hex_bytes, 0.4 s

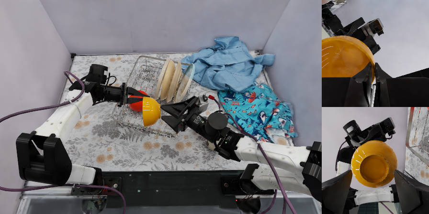R 2 603 342, -76 0 65, 0 100 -1, 74. L -69 586 392, 93 37 8, 12 -48 87, 5. Camera 849, -2 86 52, 100 2 0

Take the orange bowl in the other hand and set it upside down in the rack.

7A7810860800800800326800800800800800800FFF
